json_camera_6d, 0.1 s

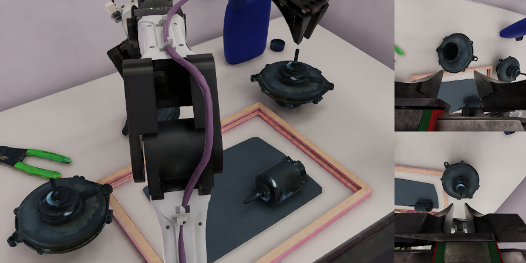R 221 -210 975, -16 60 79, 74 -46 50, 31. L -75 -101 900, -18 9 98, 82 -53 20, 84. Camera 705, 0 -73 -68
{"right": {"position": [0.221, -0.210, 0.975], "rotation": [-0.656, -0.659, 0.367, 0.737, -0.456, 0.498], "gripper": 0.031}, "left": {"position": [-0.075, -0.101, 0.900], "rotation": [-0.541, -0.841, -0.025, 0.821, -0.534, 0.201], "gripper": 0.084}}

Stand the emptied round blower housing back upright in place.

{"right": {"position": [0.221, -0.210, 0.975], "rotation": [-0.656, -0.660, 0.367, 0.738, -0.456, 0.498], "gripper": 0.031}, "left": {"position": [-0.103, -0.102, 0.921], "rotation": [-0.819, -0.574, -0.018, 0.535, -0.774, 0.337], "gripper": 0.088}}
